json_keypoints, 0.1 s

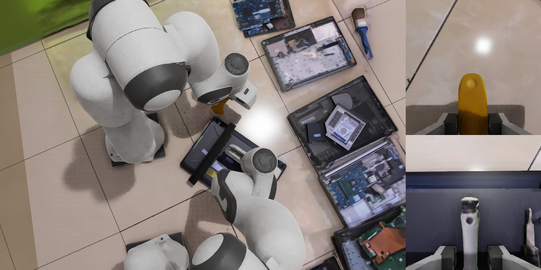R 355 40 42, 0 1 -100, 67 -74 -1, 30. L 337 312 82, 0 0 -100, 67 -74 0, 26. Camera 178 21 1123, 3 15 -99, 98 -22 0
{"right": {"points": [355.5, 39.2, 162.4, 338.6, 58.9, 42.6, 372.0, 21.9, 42.1]}, "left": {"points": [337.2, 312.0, 201.8, 352.4, 294.4, 81.8, 321.2, 328.7, 81.8]}}

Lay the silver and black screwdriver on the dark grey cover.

{"right": {"points": [355.6, 33.8, 179.9, 338.6, 52.7, 60.0, 371.7, 15.9, 59.7]}, "left": {"points": [333.3, 284.3, 201.1, 344.8, 270.8, 81.1, 321.1, 296.9, 81.1]}}
